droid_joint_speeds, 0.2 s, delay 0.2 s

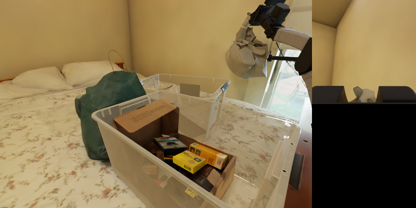R joints -39 126 139 19 -5 2, 502 -383 527, 72 -47 52, -55 -83 2, 11. Camera 99 747 423, 68 -61 -41, -67 -74 0

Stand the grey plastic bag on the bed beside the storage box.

[0.00, 0.03, 0.01, -0.02, -0.01, 0.02, 1.00]
